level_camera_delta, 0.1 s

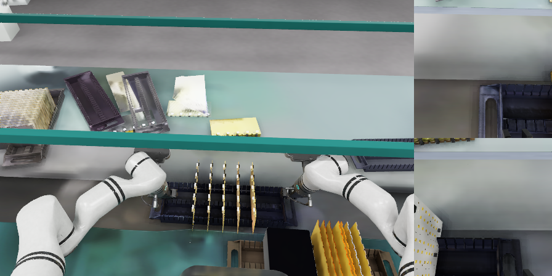R 277 818 543, 1 92 38, 100 0 -2, 22. L -134 814 539, 2 92 39, 100 -1 -3, 21. Camera 884, 0 71 70, 100 0 0

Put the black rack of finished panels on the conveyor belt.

R531494502502501500501 L497496480501500501501
